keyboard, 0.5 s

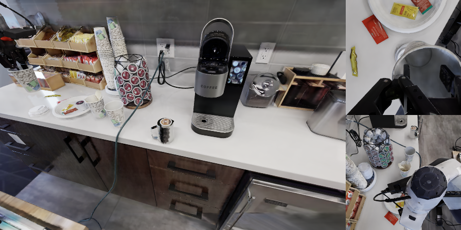R -715 232 657, -1 100 1, 16 1 -99, 49. Camera 473, 0 60 80, 100 1 0

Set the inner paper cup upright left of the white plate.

> a53 f11 w21 q4 x1
